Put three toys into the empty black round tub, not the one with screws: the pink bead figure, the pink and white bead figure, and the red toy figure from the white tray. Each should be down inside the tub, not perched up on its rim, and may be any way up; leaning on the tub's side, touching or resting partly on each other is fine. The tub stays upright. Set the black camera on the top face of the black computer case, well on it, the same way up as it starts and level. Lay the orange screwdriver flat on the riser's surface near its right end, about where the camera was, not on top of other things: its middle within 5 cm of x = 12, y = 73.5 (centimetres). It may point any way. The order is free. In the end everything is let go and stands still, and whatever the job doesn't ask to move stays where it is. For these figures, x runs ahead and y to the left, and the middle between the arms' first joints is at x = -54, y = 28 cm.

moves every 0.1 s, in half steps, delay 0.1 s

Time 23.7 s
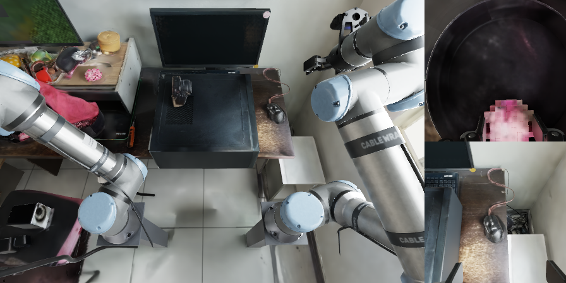C561 R586626382501587549600499500087 L278726385489598518587501549053

L502508498500500500511
L502506498500500500511
L502504498500500500507
L502504500
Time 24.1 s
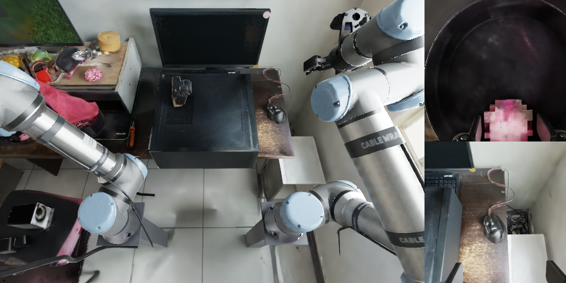C561 R586626382501587549600499500087 L278727385489598518587501549064

L502504500
hold
hold
hold
hold
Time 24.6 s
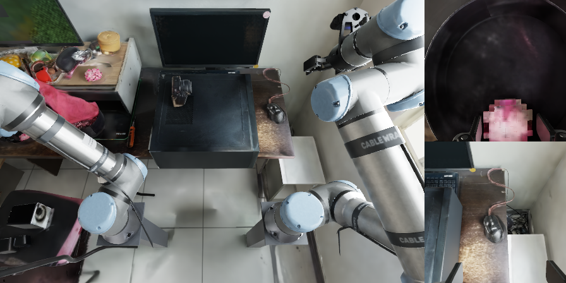C561 R586626382501587549600499500087 L279728385489598518587501549064

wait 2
L500486498
L500474498
L503438494
L501402494
L515358495502500500523
L528324497502500500523
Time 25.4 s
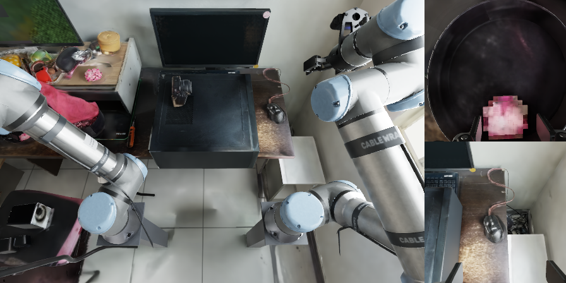C561 R586626382501587549600499500087 L279722385490598518587500549064

L560308508504502502523
L585300516506502505522
L615308533508502505507
L634318547511502507500
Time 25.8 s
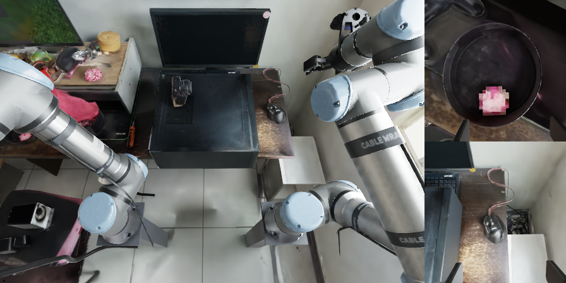C561 R586626382501587549600499500087 L285701385489598519588500548087

L655340561513504507500
L668356572515504508500
L679380586515504508500
L688398595515504508500
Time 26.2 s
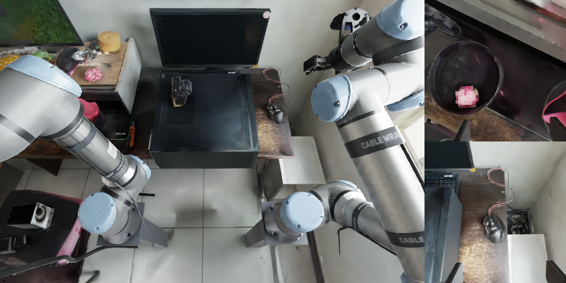C561 R586626382501587549600499500087 L303681392487596524588501547087

L693420603515504508500
L696438609514504505500
L698456616514504505500
L697470620514504505500
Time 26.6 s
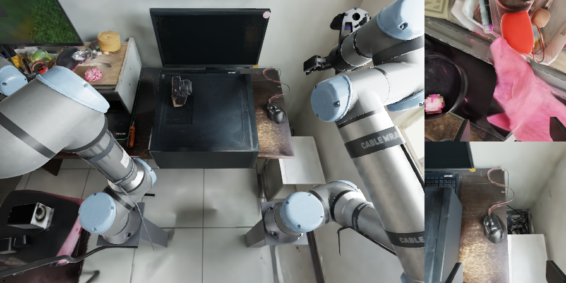C561 R586626382501587549600499500087 L325670405484594530589500545087

L697480622512502505500
L697488624512502505500
L680492614510502505500
L665496602508500505500
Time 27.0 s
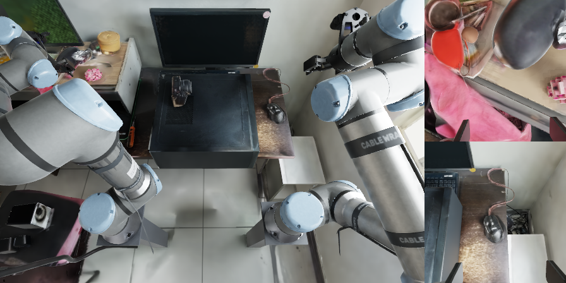C561 R586626382501587549600499500087 L349667420483592535590500543087

L629498581
L597496562
L560496540
L534496523
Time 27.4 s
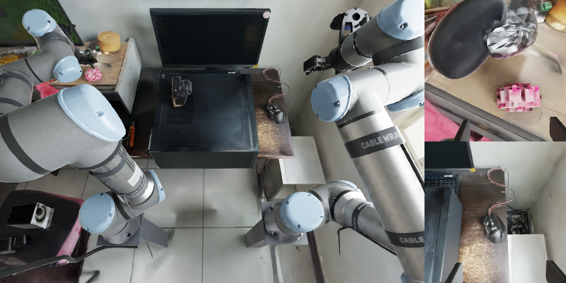C561 R586626382501587549600499500087 L366667430482591537590501543087

L517496512
L507496507
L502496502
hold
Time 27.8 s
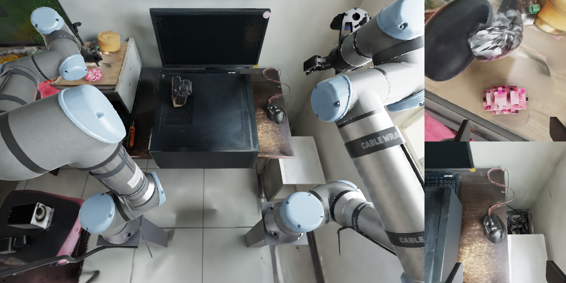C561 R586626382501587549600499500087 L370667433481591538590501543087

hold
L496500498
hold
hold
hold
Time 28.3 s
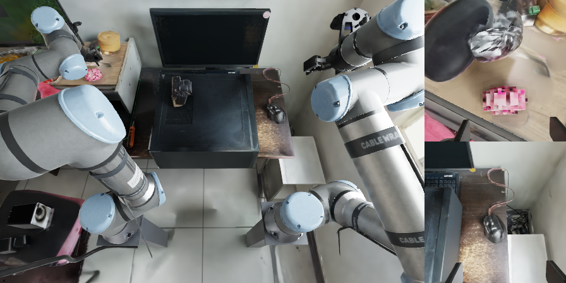C561 R586626382501587549600499500087 L369667433481591538590501543087

hold
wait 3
L500510504
L497520510
L492546521
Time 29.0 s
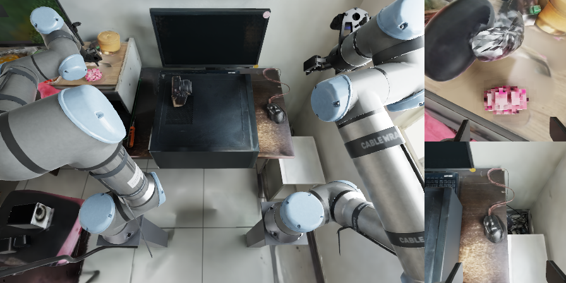C561 R586626382501587549600499500087 L369667432481591538590501543087

L489570531
L487580535
L487582535
L489570529
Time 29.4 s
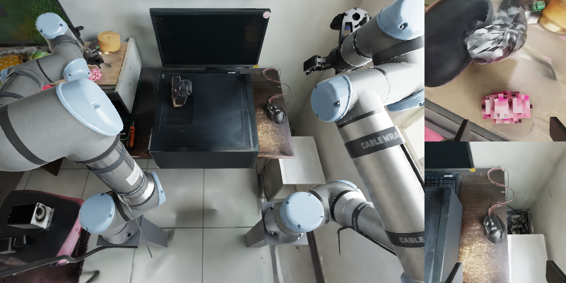C561 R586626382501587549600499500087 L368674435481591538590501543087

L490558523
L492542517
L495530512
L497520508
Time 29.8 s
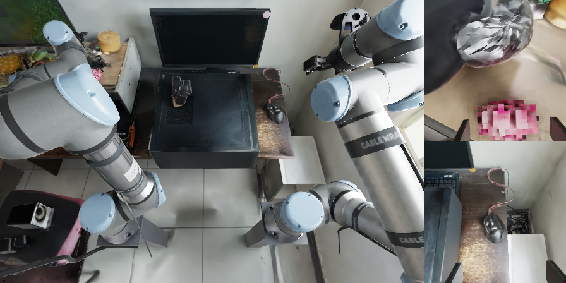C561 R586626382501587549600499500087 L367681438481591538590501543087

L500512504
L500508502500500498460
L500504502500500498460
L500504502500500498460
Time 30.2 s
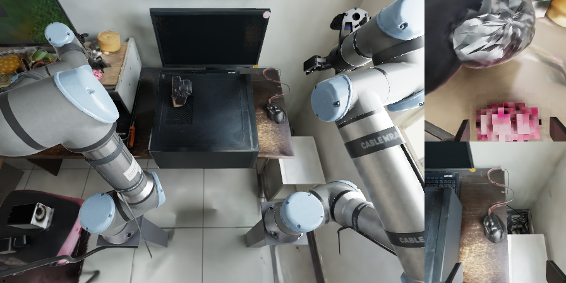C561 R586626382501587549600499500087 L367683439481591538590501543086

hold
L498500500500500500460
L500500500500500500460
L500500500500500500460
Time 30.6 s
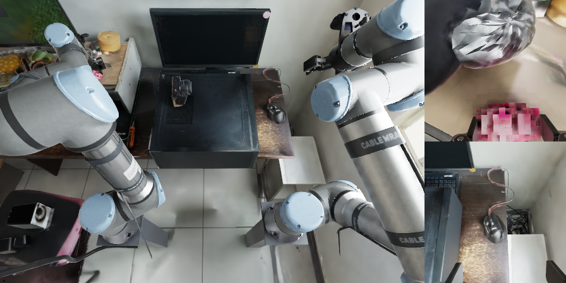C561 R586626382501587549600499500087 L367683439482591538590500543069

L500490496500500500460
L503480492
L504452478
L507422467
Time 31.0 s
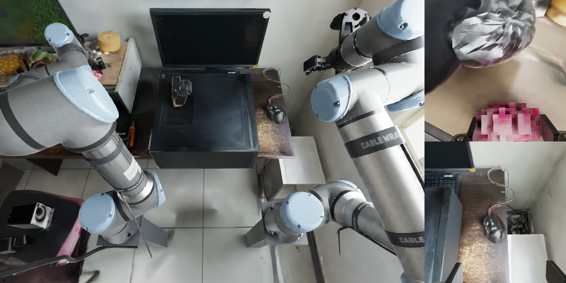C561 R586626382501587549600499500087 L367683439482591538590500543069

L485410448500504502490
L462408434500506502490
L422426414502514502490
L387444401502520502490
